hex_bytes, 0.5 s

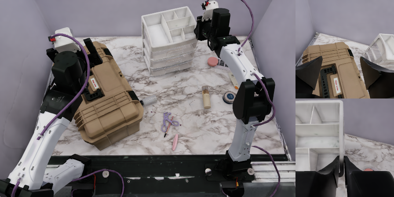R 227 712 758, -27 37 89, 96 0 29, 9. L -232 568 504, -17 8 98, 97 -18 19, 87. Camera 952, 0 87 49, 100 0 0

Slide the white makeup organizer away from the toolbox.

7FF7F17FD80A8067FCFFF800800800800800800000
